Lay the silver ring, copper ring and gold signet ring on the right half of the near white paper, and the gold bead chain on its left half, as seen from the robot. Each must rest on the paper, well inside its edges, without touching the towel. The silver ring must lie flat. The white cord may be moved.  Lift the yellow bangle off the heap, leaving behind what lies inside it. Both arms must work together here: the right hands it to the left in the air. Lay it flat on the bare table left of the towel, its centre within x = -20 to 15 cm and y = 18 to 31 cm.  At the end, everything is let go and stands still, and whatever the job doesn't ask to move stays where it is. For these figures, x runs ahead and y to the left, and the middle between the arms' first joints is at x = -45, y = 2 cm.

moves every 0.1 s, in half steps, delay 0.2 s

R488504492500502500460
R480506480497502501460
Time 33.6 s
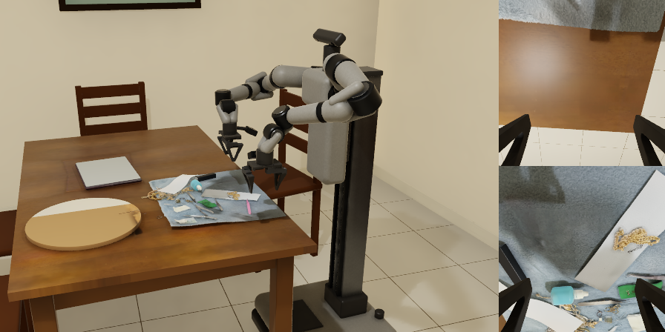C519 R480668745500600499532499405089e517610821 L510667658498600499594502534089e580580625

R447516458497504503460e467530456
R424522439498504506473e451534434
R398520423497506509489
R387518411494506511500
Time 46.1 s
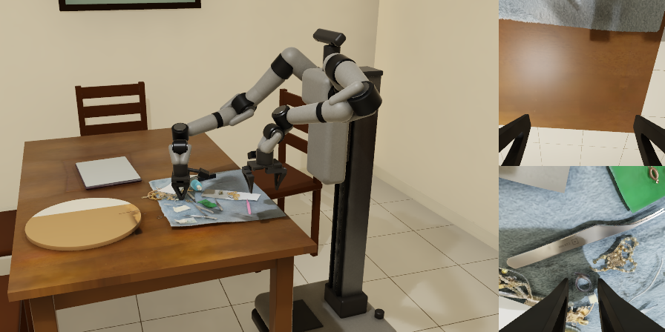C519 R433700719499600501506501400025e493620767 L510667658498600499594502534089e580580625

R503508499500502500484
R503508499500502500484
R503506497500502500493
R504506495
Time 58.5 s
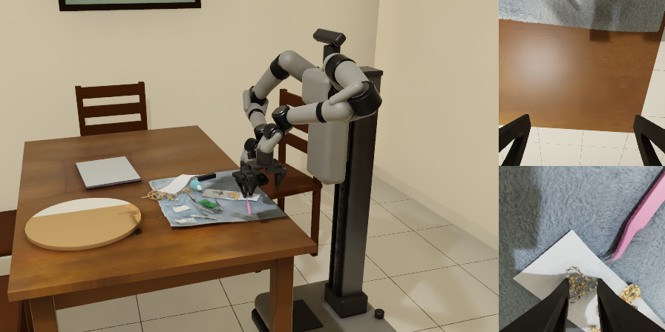C519 R496699719500600502418501443024e505619797 L510667658498600499594502534089e580580625

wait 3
R500500500500500500514
R502500501500500500510
R501500498500500500505
hold
hold
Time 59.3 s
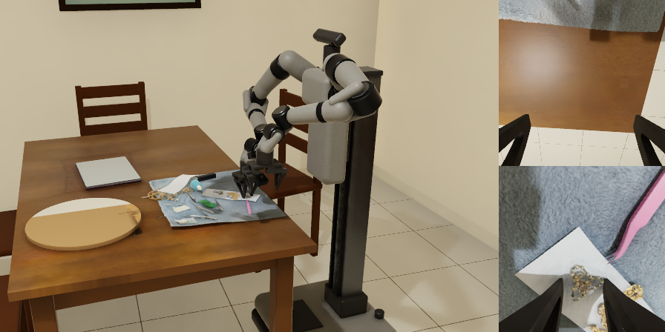C519 R496699719500600501418501443034e505620797 L510667658498600499594502534089e580580625

hold
R502494501
R502490501
R499472502
R499454502
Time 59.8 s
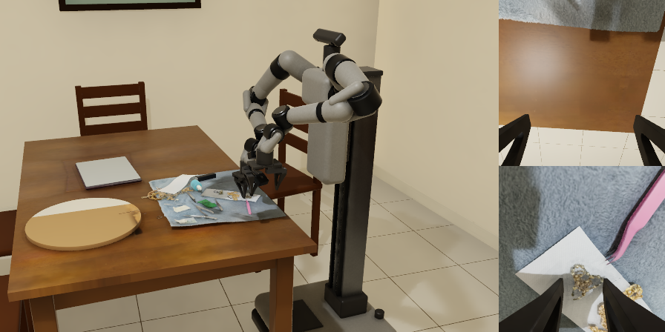C519 R496698718500600501418500443034e505619797 L510667658498600499594502534089e580580625

R479444495494510500480
R463448491490518499480
R428466476483534500492
R413486463475544498500
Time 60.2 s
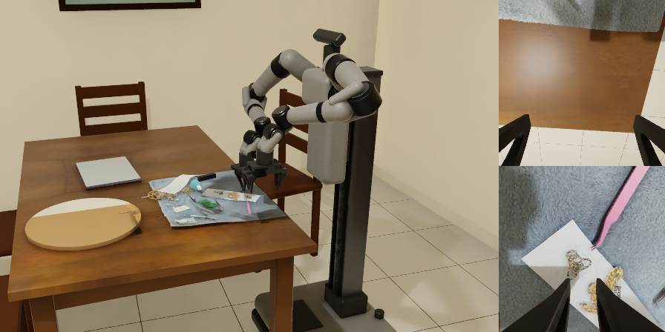C519 R493689716498600496416497446017e504617797 L510667658498600499594502534089e580580625

R397502455468550499500
R400508447466552499500
R399512445465554496500
R396510440463554495500
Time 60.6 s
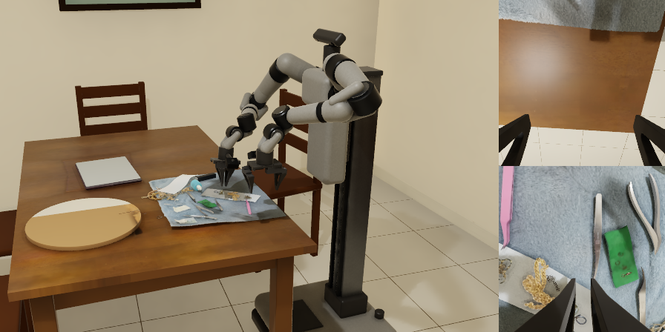C519 R471683708491597478404486477013e506627794 L510667658498600499594502534089e580580625

R392506438463554497500
R394506435463552497500
R394504433462550499500
R396500429462550499500
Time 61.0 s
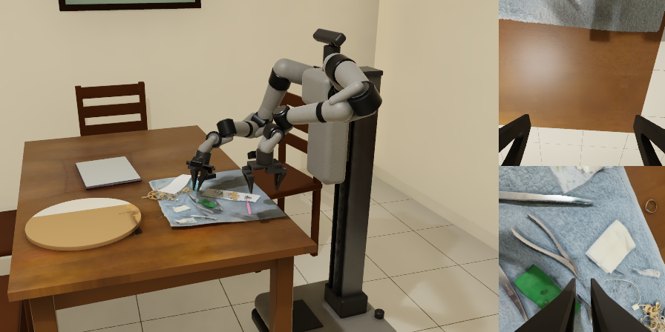C519 R446684697477589460403484521013e511643779 L510667658498600499594502534089e580580625

R409506434466544499500
R420510438468538499500
R441522451475528499500
R458534462482520498500
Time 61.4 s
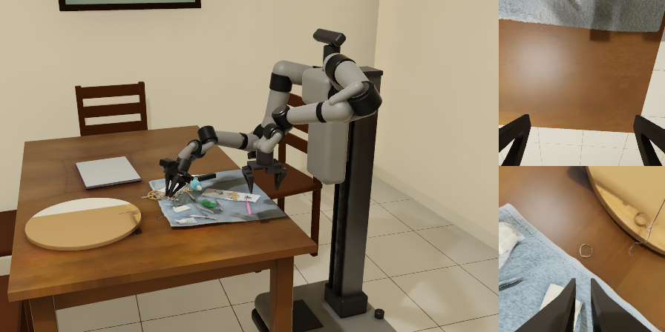C519 R423685687460578451417492556013e515648754 L510667658498600499594502534089e580580625

R478538473490510499500
R490538486494506500500
R494524492
R498516493
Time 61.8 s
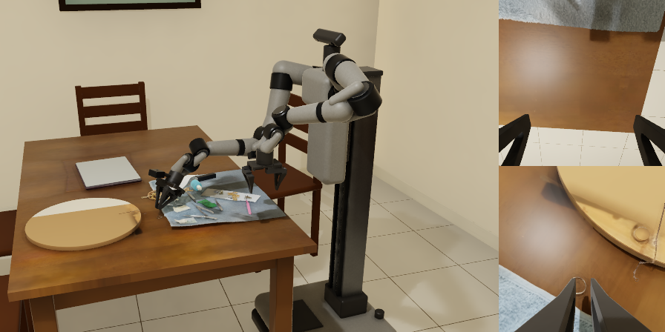C519 R416695682454573450425499566013e515646742 L510667658498600499594502534089e580580625

R502510494
hold
R497496497
R497496497
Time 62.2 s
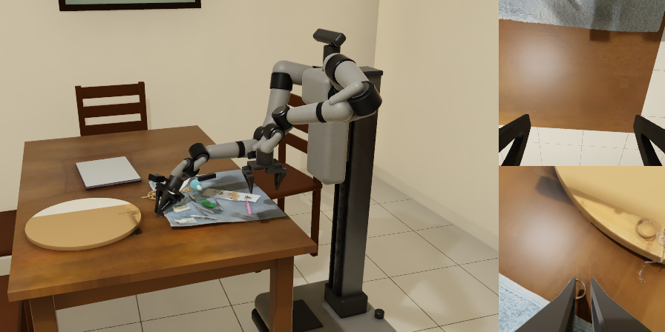C519 R415698681454572449426499567013e515645741 L510667658498600499594502534089e580580625

R499496497
hold
hold
R500504500
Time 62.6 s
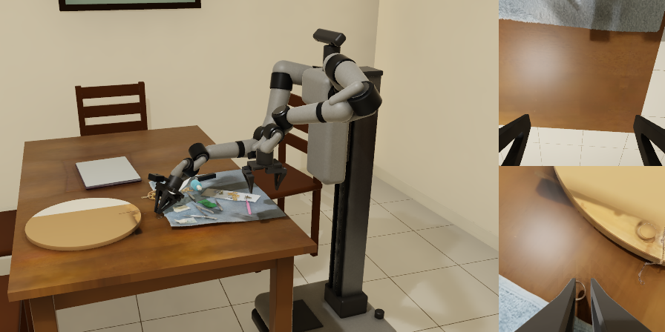C519 R415698681453572449426500567013e515645741 L510667658498600499594502534089e580580625

R497508501
R497510501
R497506501
R498504499
R498506499
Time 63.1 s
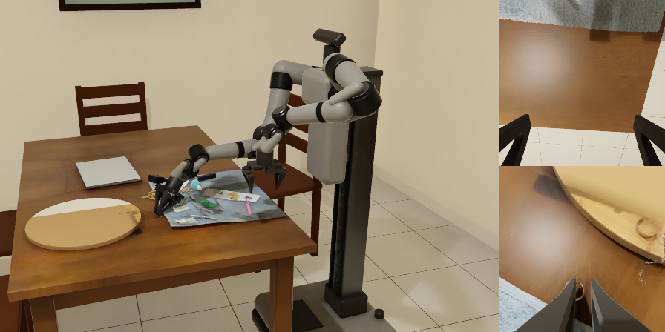C519 R415699681453572449426500567013e515645741 L510667658498600499594502534089e580580625

R500506500
R500504500
R500504500
R500504500
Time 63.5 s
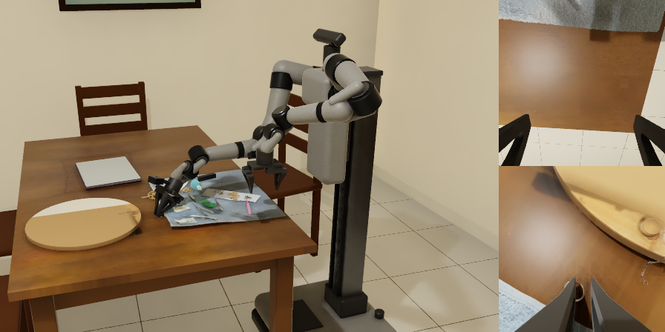C519 R415700681453572449426500567013e514645741 L510667658498600499594502534089e580580625

R500504500
R500504500
hold
R498502499
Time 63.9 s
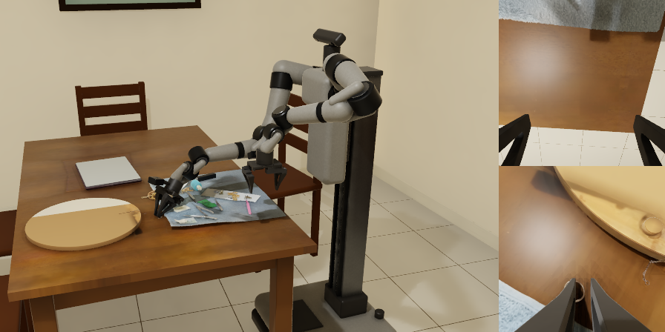C519 R415701681453572449426500567013e514644741 L510667658498600499594502534089e580580625

R498504499
R500504500
R501506503
R501508503
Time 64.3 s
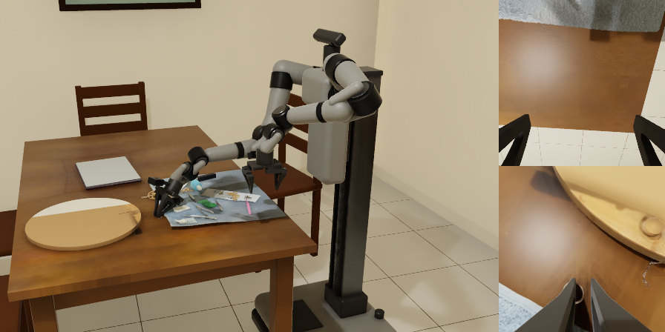C519 R415701681453572449426500567013e514644741 L510667658498600499594502534089e580580625

R501508503
R503508503
R501508503
R502506501
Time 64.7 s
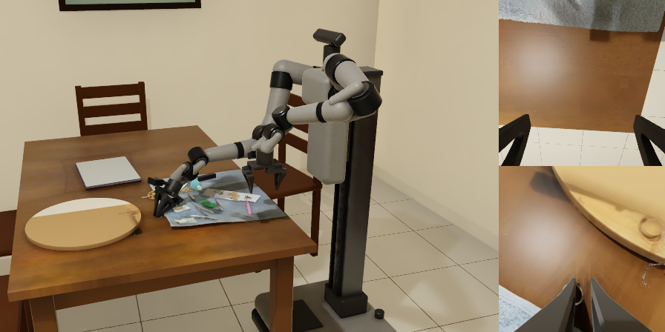C519 R414701681453572448426499567013e514644740 L510667658498600499594502534089e580580625

R504506501
R502504501503500499488
R502502501503500499488
R502504501
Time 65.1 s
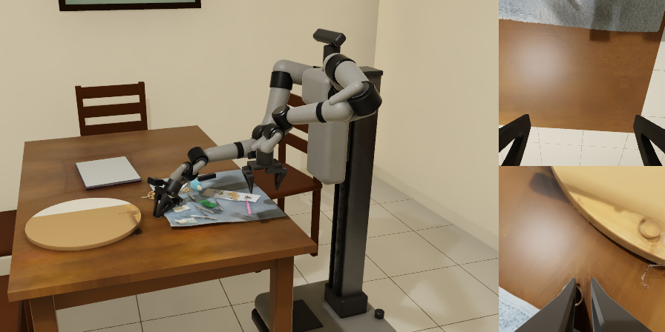C519 R414701681453571448426499567008e514644740 L510667658498600499594502534089e580580625

R501504503
R502504501
hold
hold
hold
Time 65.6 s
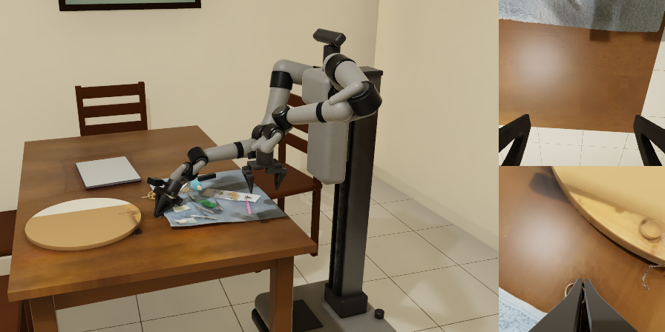C519 R414701681453572449426499567003e513643740 L510667658498600499594502534089e580580625

hold
R502496501
R500490500
R500482500
R501472498
R511462500
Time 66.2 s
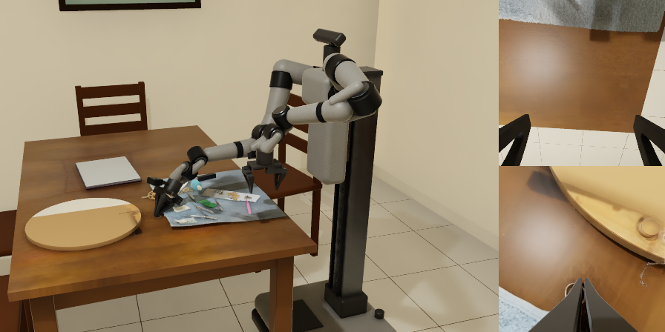C519 R414700681453572450426499568003e513644740 L510667658498600499594502534089e580580625

R521462507
R534472512
R541480515
R526492509
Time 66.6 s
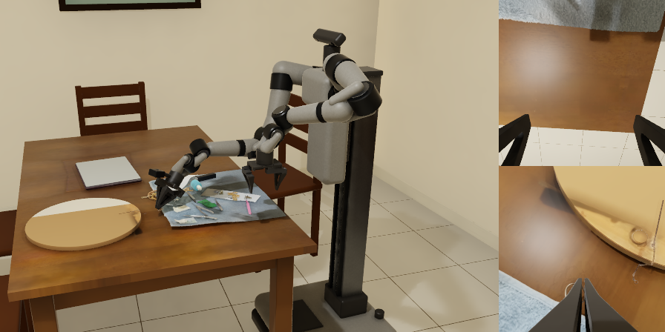C519 R416692681452572449426499568003e516647742 L510667658498600499594502534089e580580625

R509500503
hold
hold
hold
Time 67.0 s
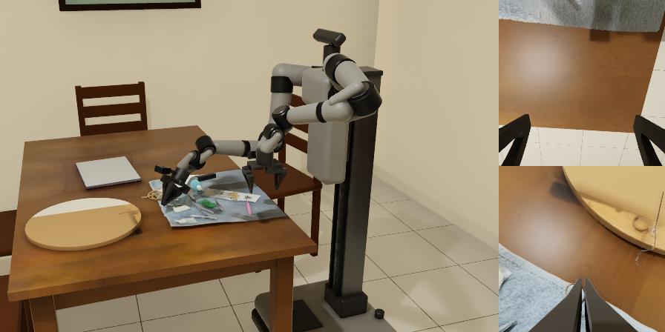C519 R421691683452572449427499568003e520650745 L510667658498600499594502534089e580580625

hold
hold
R504494506
R507488509500496500499
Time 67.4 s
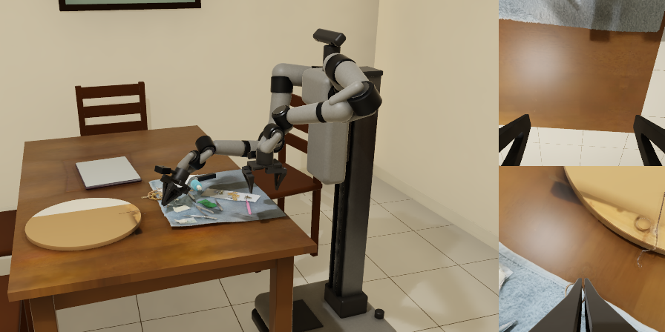C519 R421691683453572449426500567002e520651745 L510667658498600499594502534089e580580625

R523478531499490502499
R539474552500486500499
R557480584500480500499
R571486598501474498499
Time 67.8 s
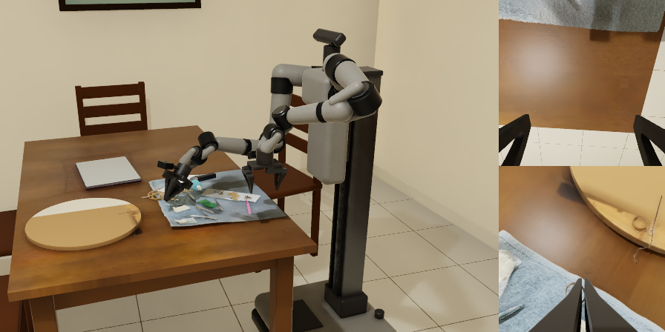C519 R424686687455571446423499563002e522653752 L510667658498600499594502534089e580580625

R578500608503472499499
R580508609503472499499
R576512608504474499499
R578510598503474499499
